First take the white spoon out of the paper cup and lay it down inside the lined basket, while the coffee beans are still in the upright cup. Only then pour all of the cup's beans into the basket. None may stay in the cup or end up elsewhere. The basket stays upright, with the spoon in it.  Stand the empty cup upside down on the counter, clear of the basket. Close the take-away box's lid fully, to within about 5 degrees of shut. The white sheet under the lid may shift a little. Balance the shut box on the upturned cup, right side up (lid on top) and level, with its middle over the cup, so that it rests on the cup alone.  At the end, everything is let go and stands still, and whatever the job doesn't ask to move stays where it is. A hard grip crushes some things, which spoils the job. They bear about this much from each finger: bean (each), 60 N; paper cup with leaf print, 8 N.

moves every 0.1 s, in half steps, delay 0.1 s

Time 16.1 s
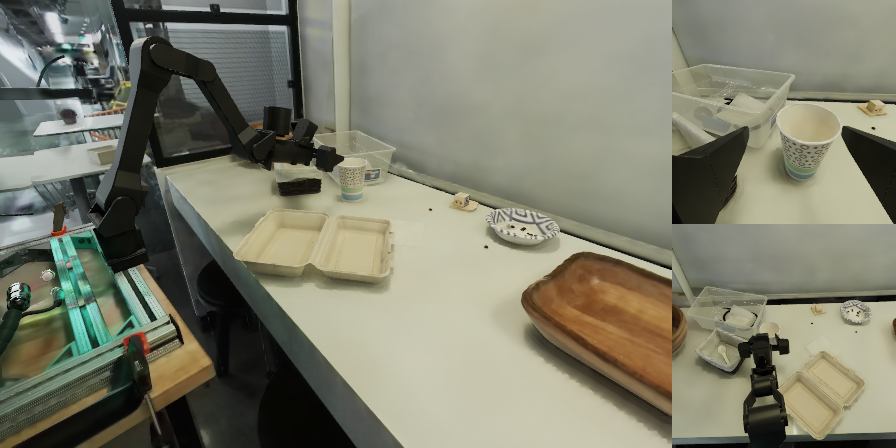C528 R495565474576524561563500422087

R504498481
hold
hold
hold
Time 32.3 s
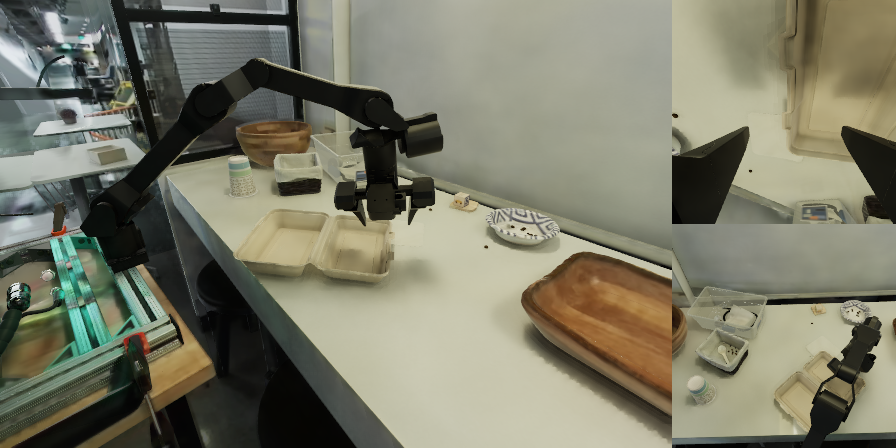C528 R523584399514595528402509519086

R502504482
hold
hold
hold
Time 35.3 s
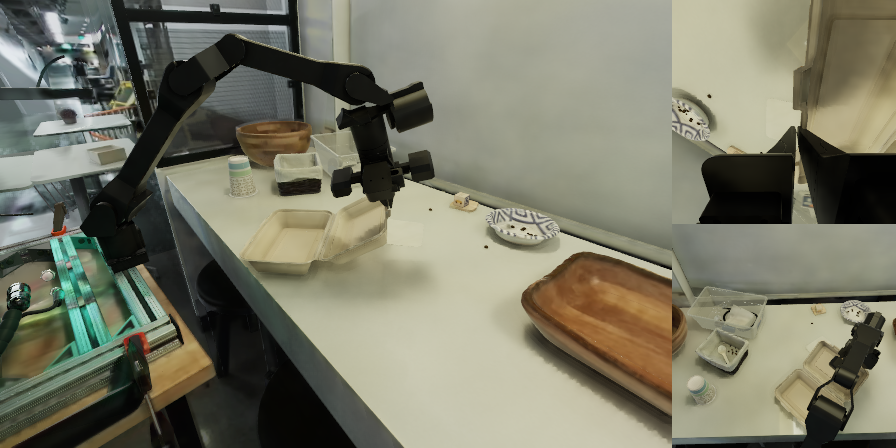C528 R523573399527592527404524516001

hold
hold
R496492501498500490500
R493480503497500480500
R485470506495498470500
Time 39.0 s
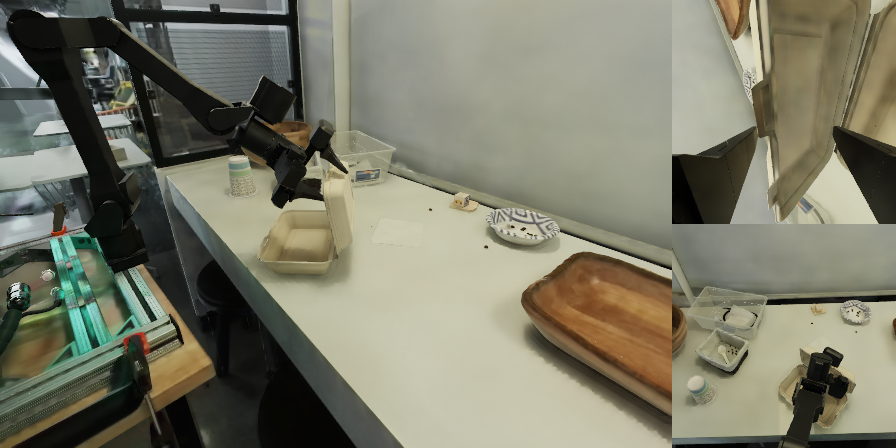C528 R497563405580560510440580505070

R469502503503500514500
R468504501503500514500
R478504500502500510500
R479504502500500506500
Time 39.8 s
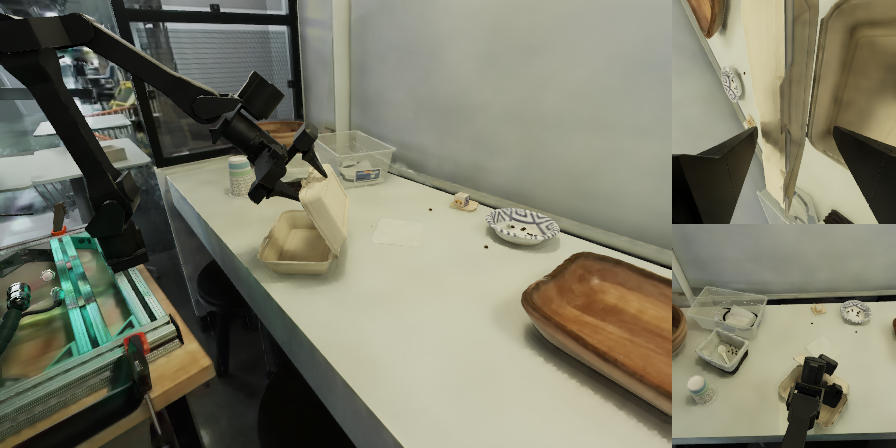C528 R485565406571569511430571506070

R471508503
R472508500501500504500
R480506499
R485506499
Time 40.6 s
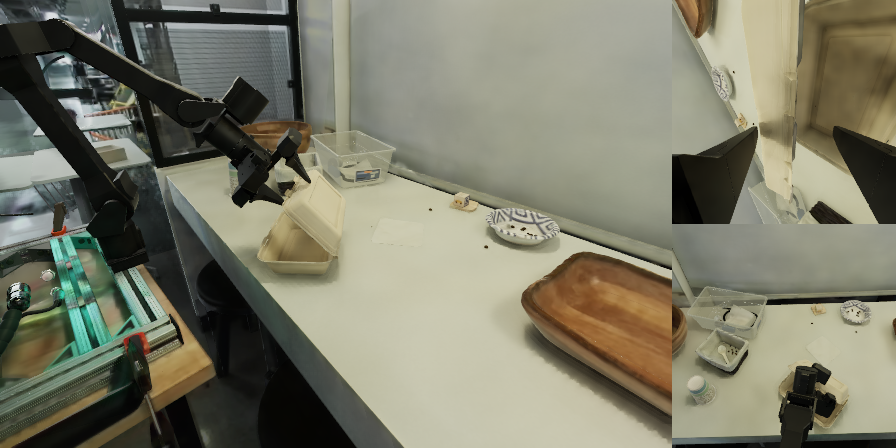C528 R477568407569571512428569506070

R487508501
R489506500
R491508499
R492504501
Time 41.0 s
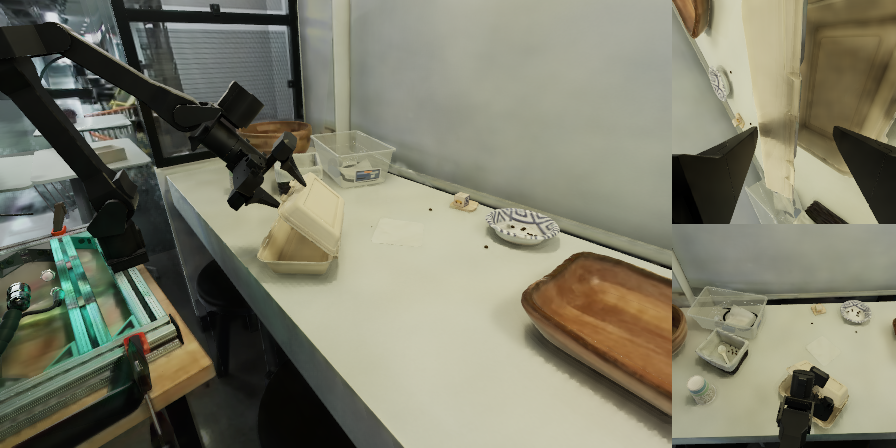C528 R475569407569571512428569506070

R491504499
R491506499
R494504500
R492506501
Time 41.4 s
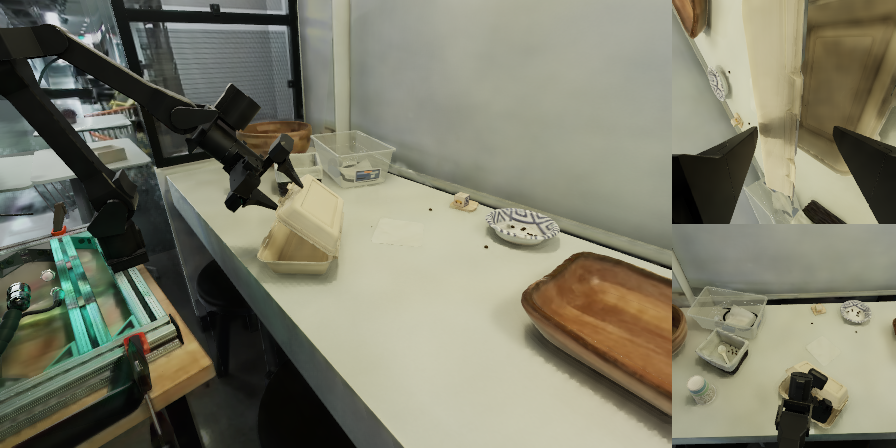C528 R473570407569571512428569506070

R493504498
R491506499
R493504498
R493506498
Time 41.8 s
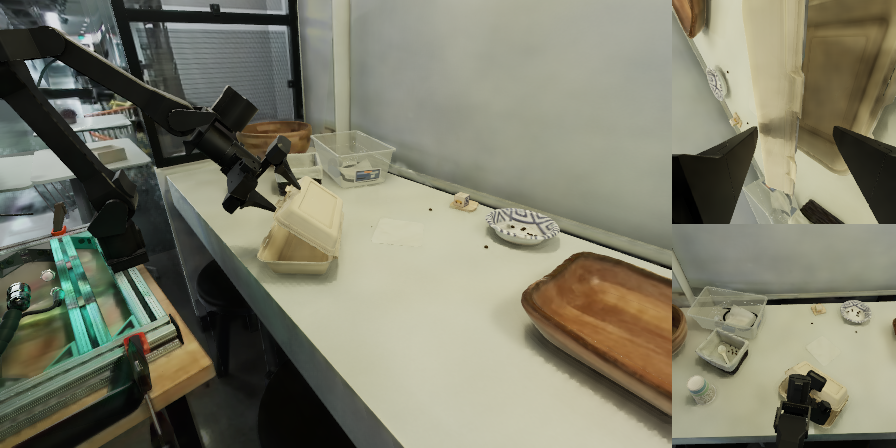C528 R472571408569571512428569506070

R491506499
R493504498
hold
hold
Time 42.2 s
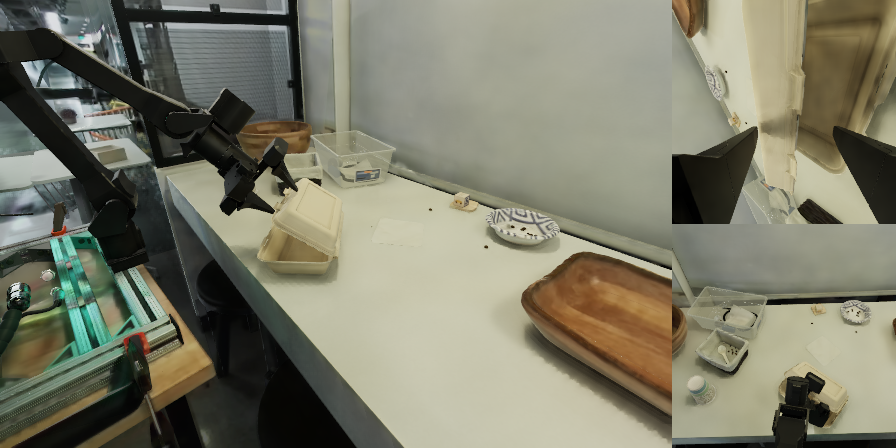C528 R470572408569571512428569506070

hold
hold
R493510503
R485518506
R481522507
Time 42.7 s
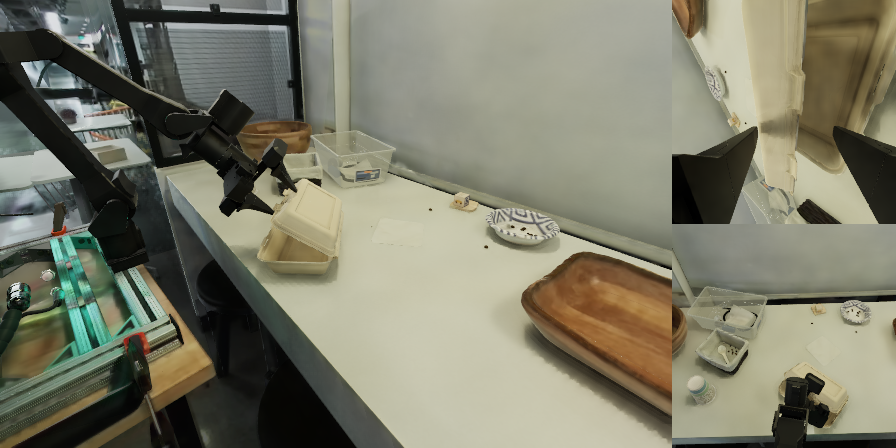C528 R469574408569571511428569506070

R489516504499500503500
R491516504
R488520502
R482526503
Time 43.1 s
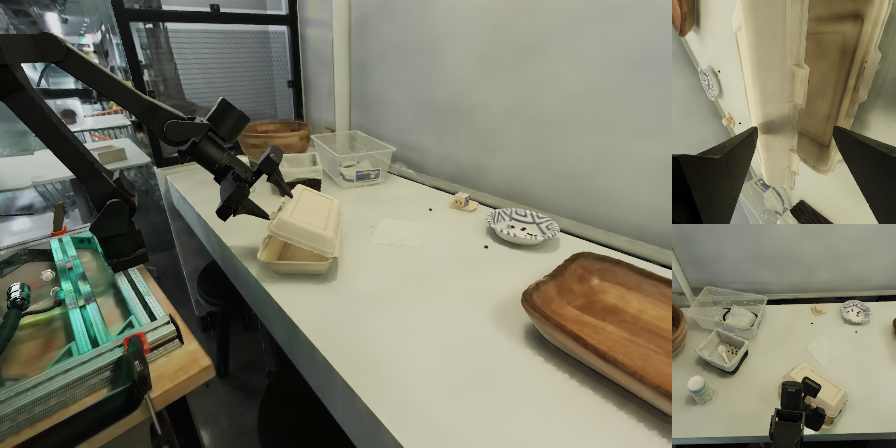C528 R467577409569572511428569505070

R484526504
R484526502
R486524503
R488526502
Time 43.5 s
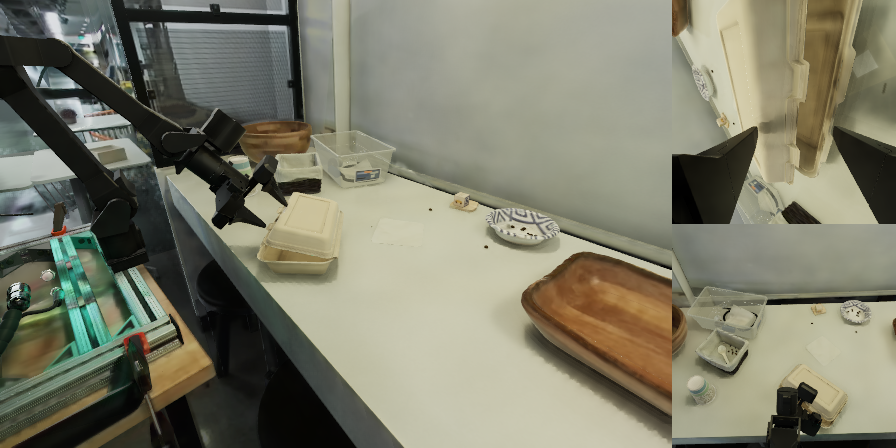C528 R463582409569572511428569505070

R489526500
R489526500
R491524499
R494522500
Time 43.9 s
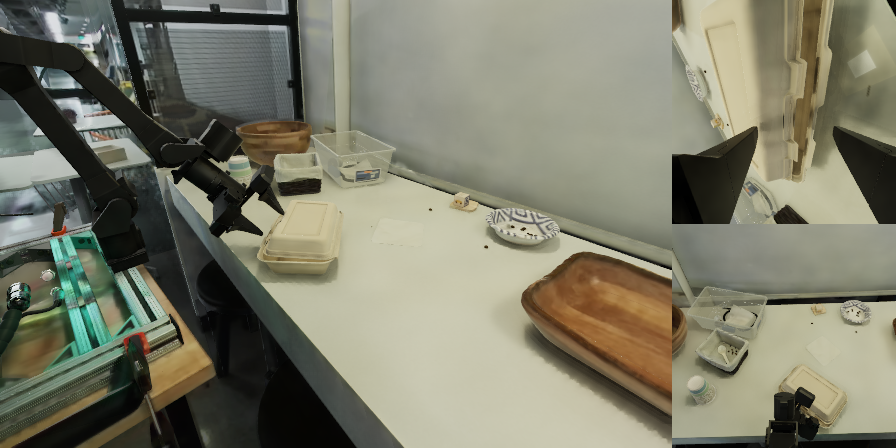C528 R461587410569572511428569505070

R498512501
R497514499
R496514500
R496516500
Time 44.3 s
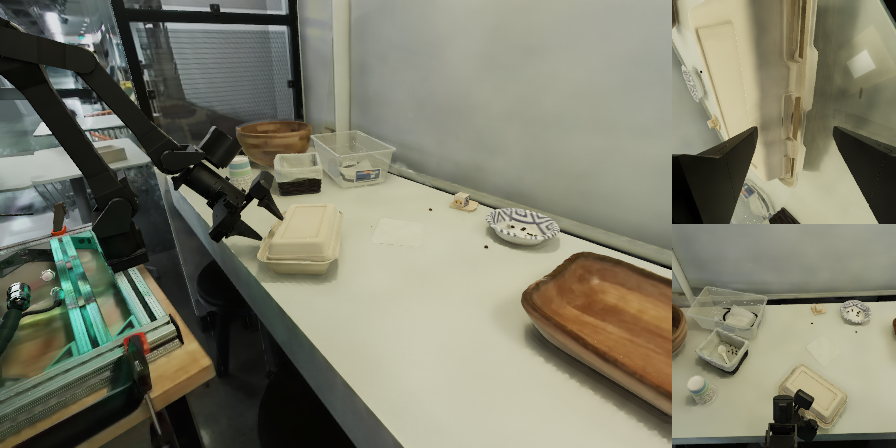C528 R461590410569571511428569505070

R498510501
R497506499
R483492496
R470478494
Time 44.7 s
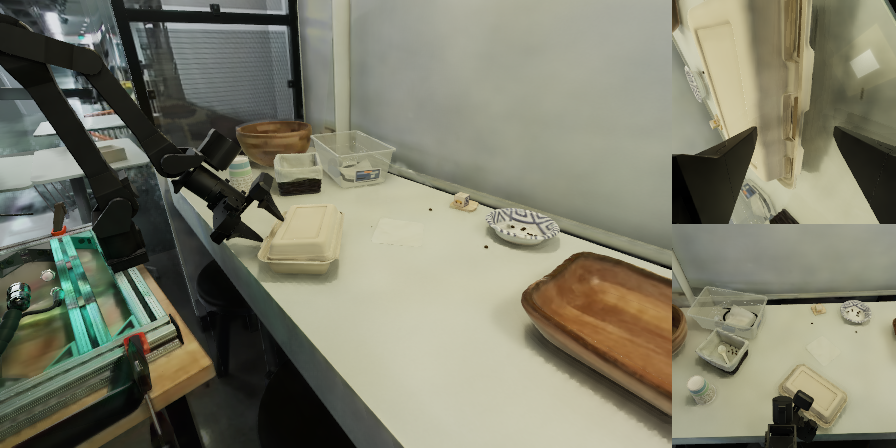C528 R460590410570570511429570506071

R478474498501500502460
R493478498500500500460
R500488500502500499464
R499496498500500500485
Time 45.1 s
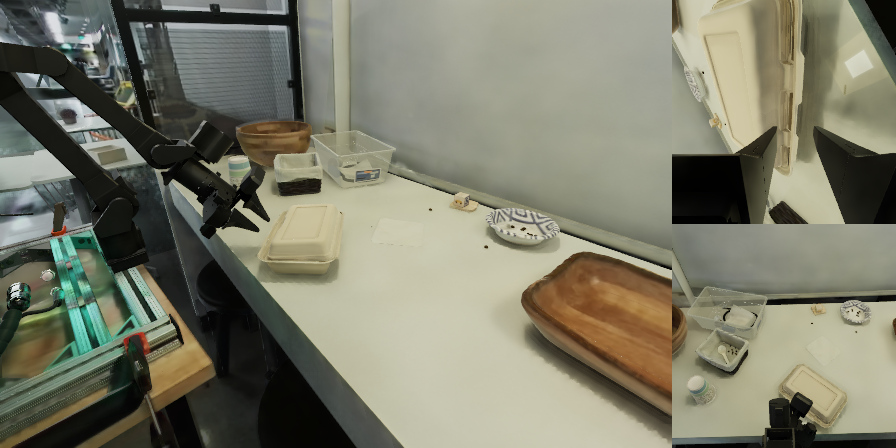C528 R457586409569572511427569506012

R500500500500500500506
hold
hold
hold
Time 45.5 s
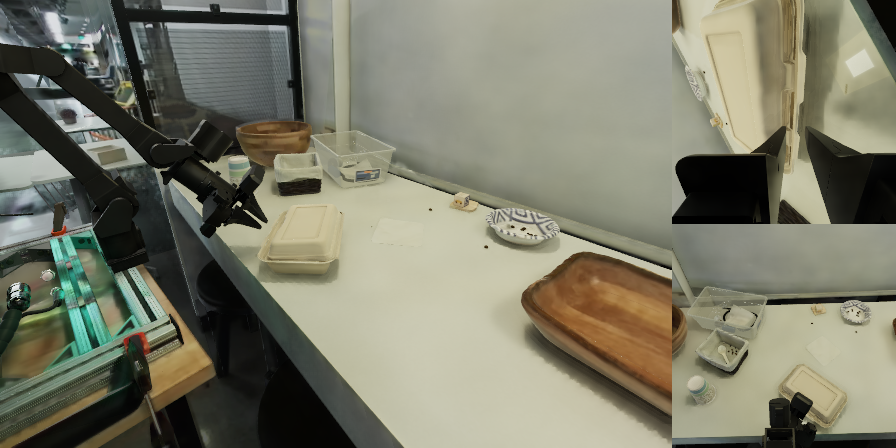C528 R457586409569572511428569506017

hold
R502504499
R506510498
R507516497
R510520498500498500500
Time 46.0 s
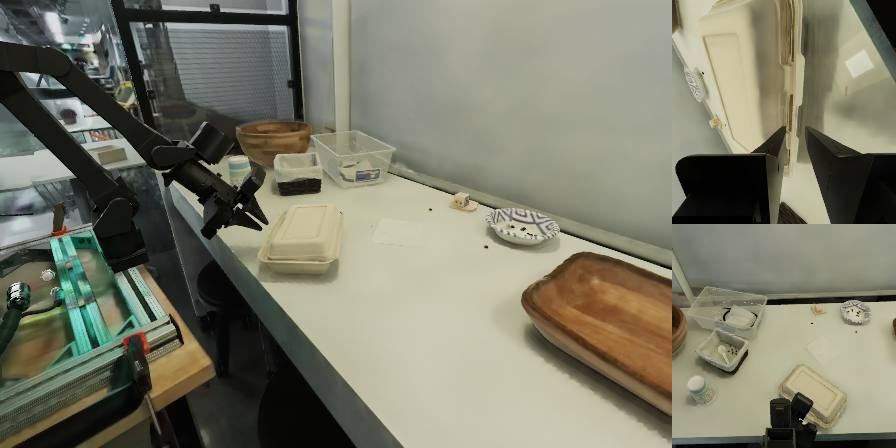C528 R457588409569572511428569506017

R513518499
R513514501
R514512503
R514512503
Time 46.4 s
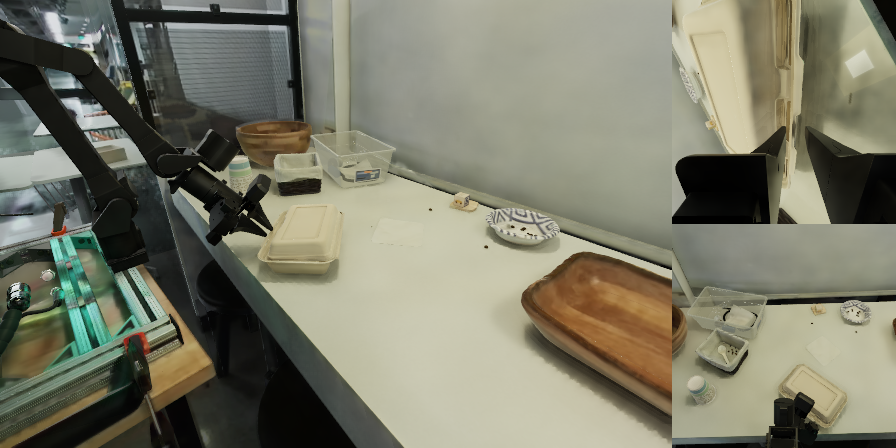C528 R459591409569572512427568506017

R508508503500500500483
R503502503500498500483
hold
hold
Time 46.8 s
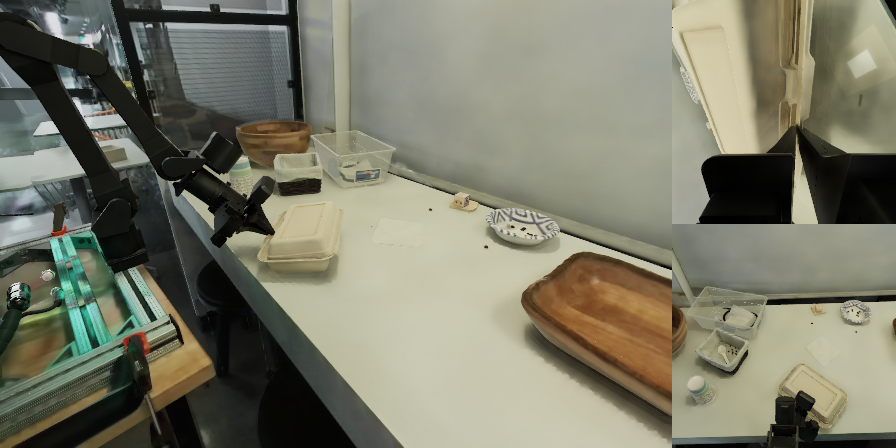C528 R461592409569571511428569506001

hold
hold
R497490499
R496476500
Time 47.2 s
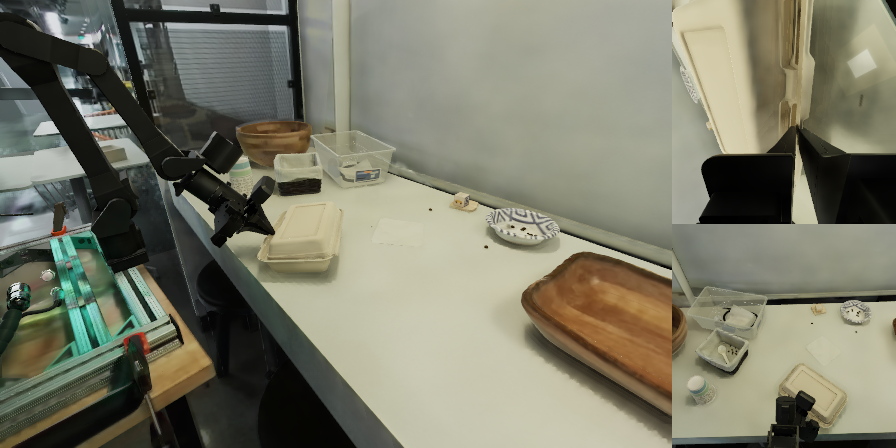C528 R461591409569572512428569506001

R493446515501494497500
R488424530501488497500
R482412541500482500500
R480406548500480500500
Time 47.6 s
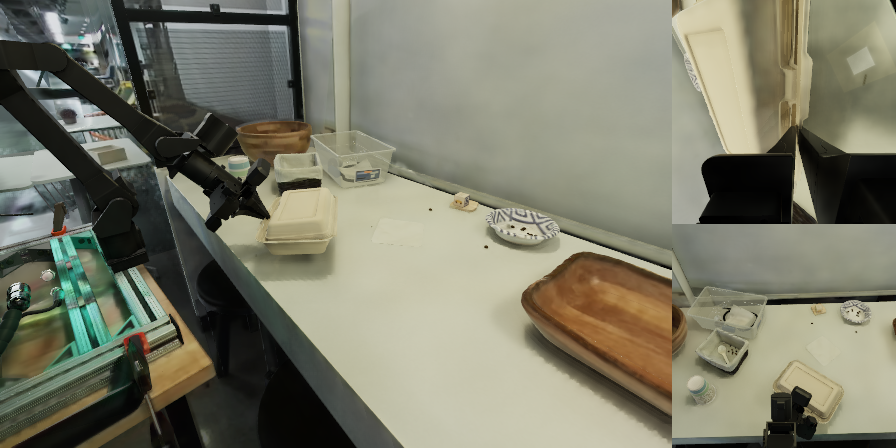C528 R458579414567572517427568499001

R477404552502480499500
R476404550502478499500
R487442528501488497500
R497478510
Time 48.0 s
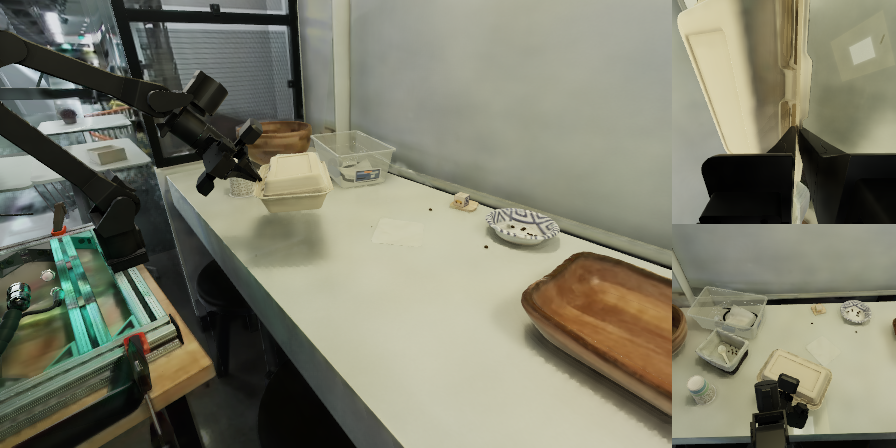C528 R455564423565572526428568491001

hold
hold
hold
R496496519499490503500
R483492567497466503500
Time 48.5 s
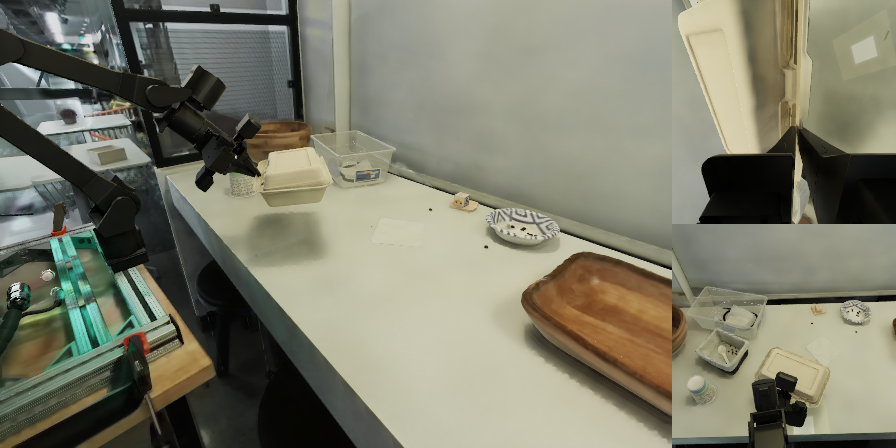C528 R455562424564572527428569489001

R458486625497434503500
R426482670497408503500
R393480691499394503500
R368482686503390501500
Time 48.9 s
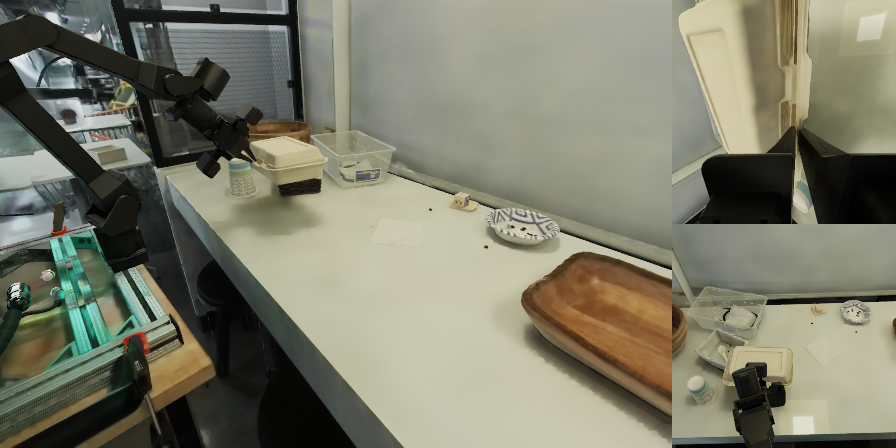C528 R442559455537574555444566449001

R358486659504398500500
R372492620506418498500
R416496571504448499500
R466498528502478499500
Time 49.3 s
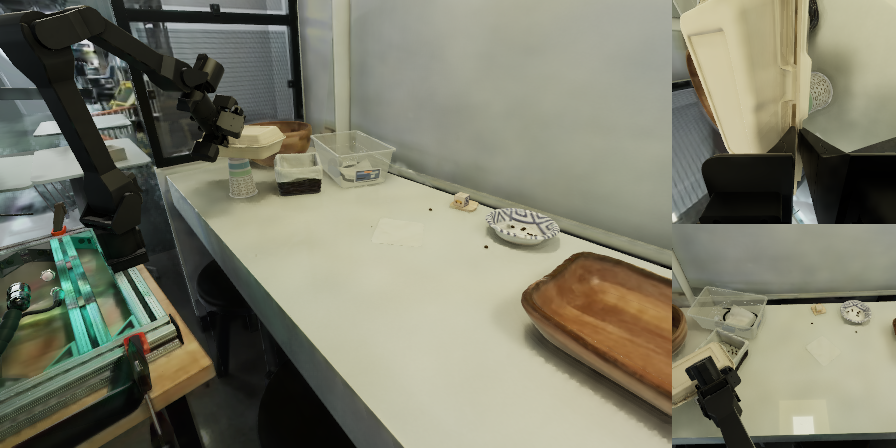C528 R419558479502573569478567429001

R494498507
hold
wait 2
R502508499
R502512499
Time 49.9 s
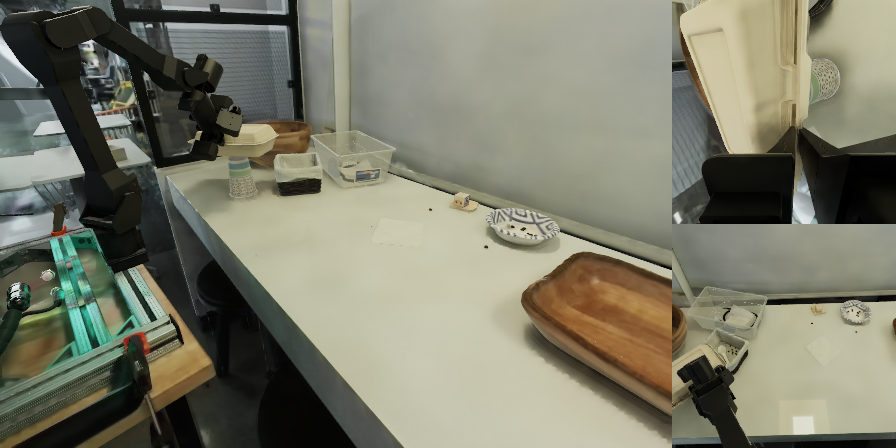C528 R417558482498572569482568429001

R501518497
R502518499
R500518500
R500514500
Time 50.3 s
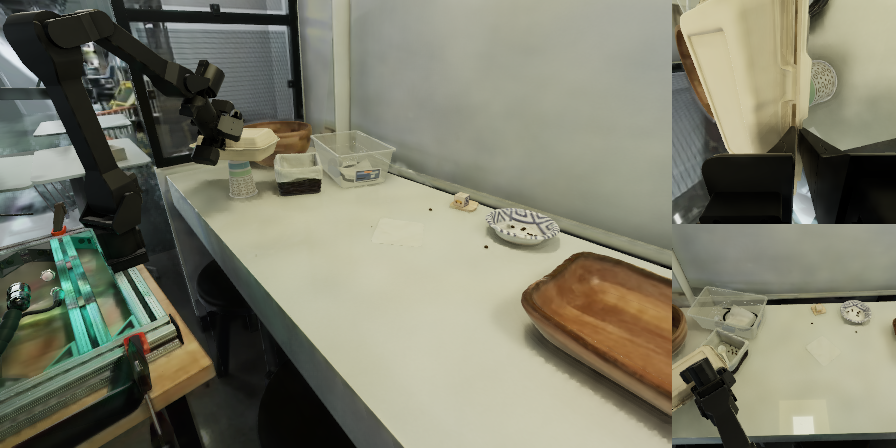C528 R417561481499573569482567429001

R500508500500500500514
R500502500500500500508
R500500500500500500507
hold
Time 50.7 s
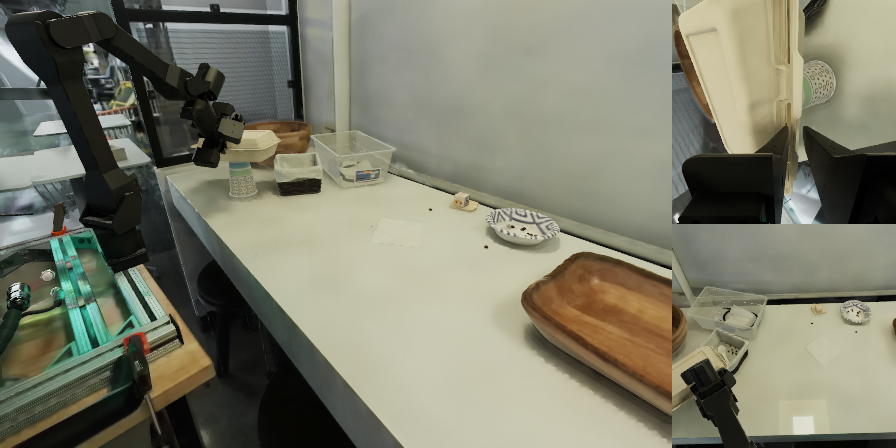C528 R417562481499572569482568429009

R497502499500500500505
hold
hold
hold
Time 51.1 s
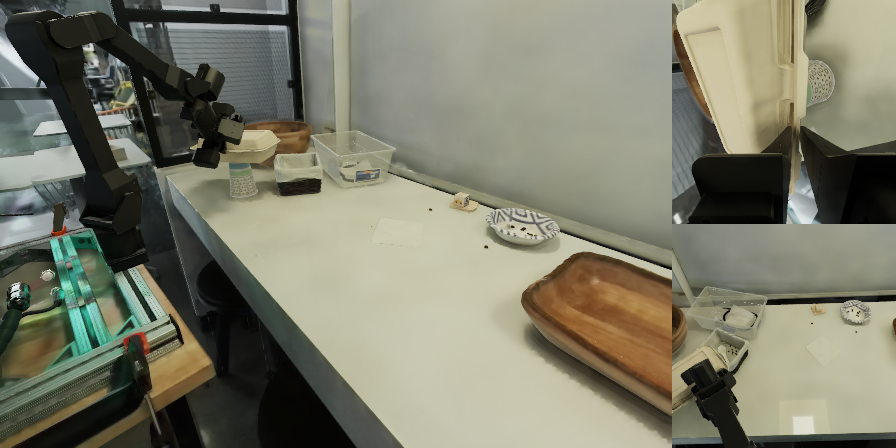C528 R417563481499573569482567429007

hold
R499488487
R501474474
R500450455500500500540
R499436442500500500540
R500418434500500500538
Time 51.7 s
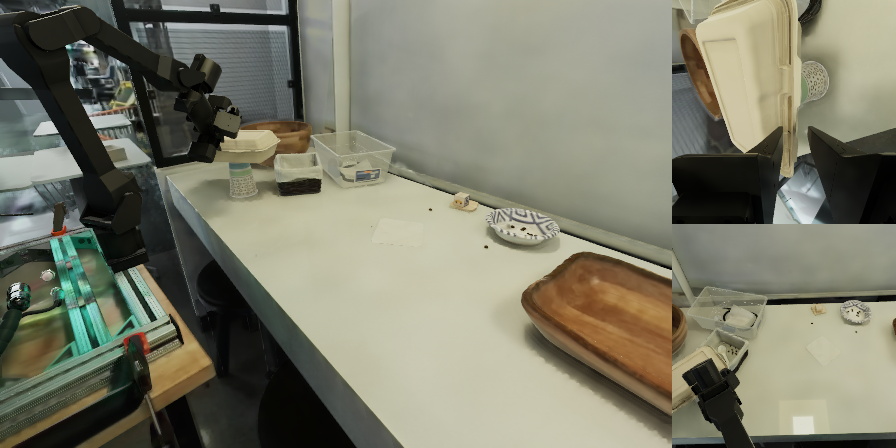C528 R417554473499573569481567429044

R501412429500500500516
R501444457500500500505
R499482487
hold
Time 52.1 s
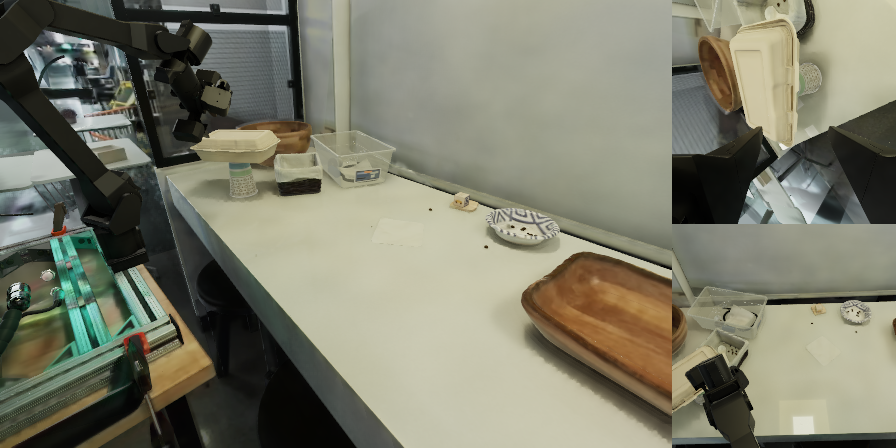C528 R418542464499573569481567429061

hold
hold
hold
hold
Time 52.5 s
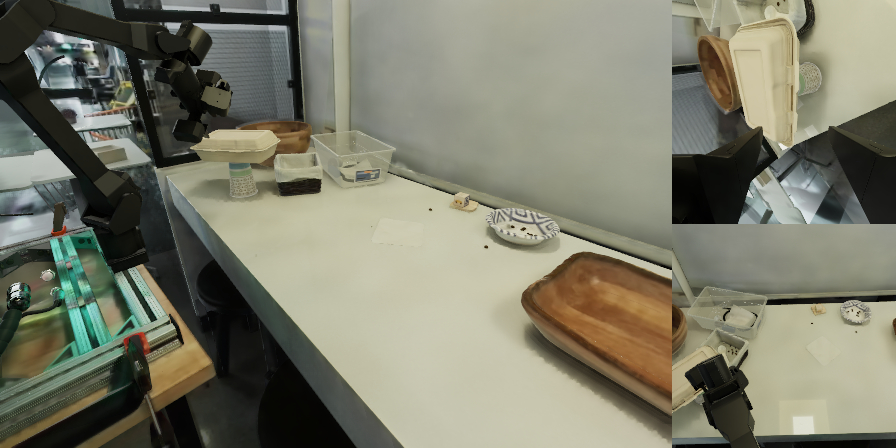C528 R417542465499573569481567429061

hold
hold
hold
hold
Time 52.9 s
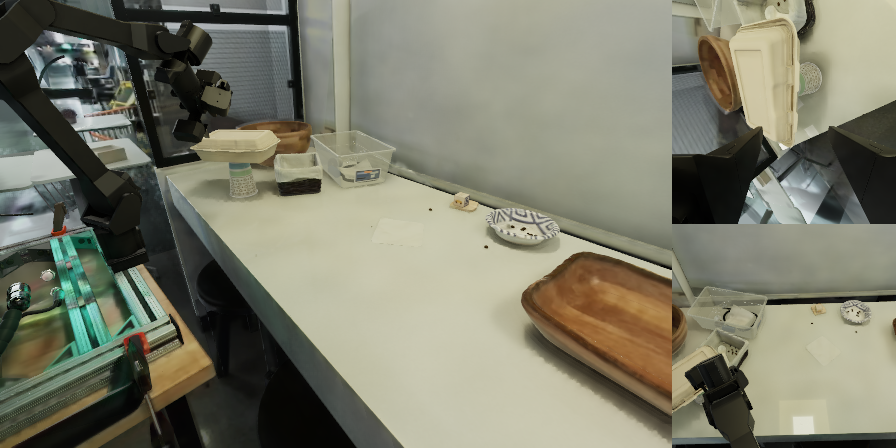C528 R417542465499573569481568429061

hold
hold
hold
hold
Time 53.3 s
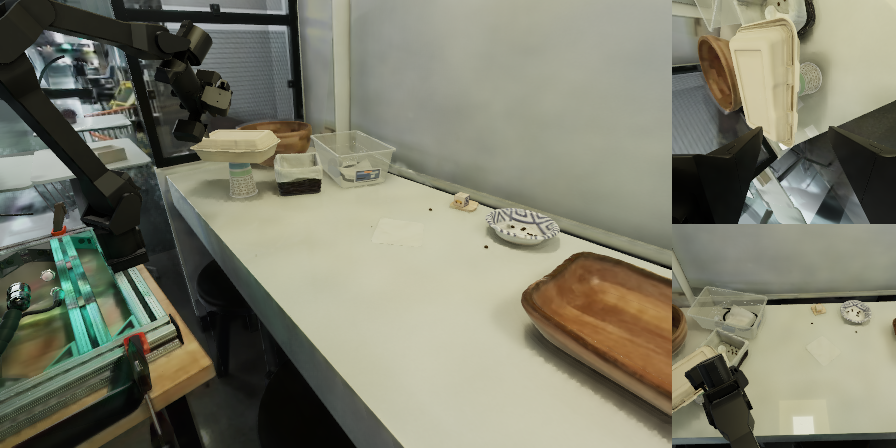C528 R417542465499573569481568429061

done
